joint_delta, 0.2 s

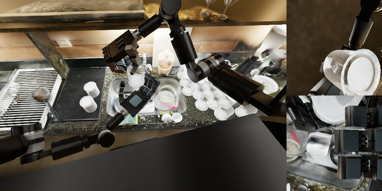R joints 163 -79 -108 -59 -104 -95 138, 473 -58 309, -12 -42 -90, -53 -74 42, 0, tips -114 -75 122, -86 -81 108, -54 -87 105, -34 -107 98. L joints -113 -81 -15 63 108 -32 -132, 436 -63 274, 0 7 100, -10 -99 7, 114, tips -110 44 143, -161 174 130, -135 196 128, -107 212 121. Torso joints 120. Base. Head -14 57. Camera 40 -17 767, 53 -13 -84, -24 -97 0

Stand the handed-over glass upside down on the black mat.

Rt500500500i499499500m500500500r500500500 L504518469561465535568499t500500500i500500500m500500500r500500500 B500500500
